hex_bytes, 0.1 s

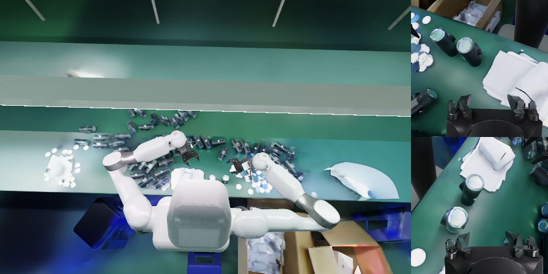R 173 1181 277, -48 88 7, -39 -29 87, 69. L -69 1172 306, 33 90 -28, -88 18 -45, 69. Camera 1330, 1 92 40, 100 -1 0

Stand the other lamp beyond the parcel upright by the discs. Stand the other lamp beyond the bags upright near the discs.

7DD8708518266E66FE37675D86E7EF7996CA8F438A
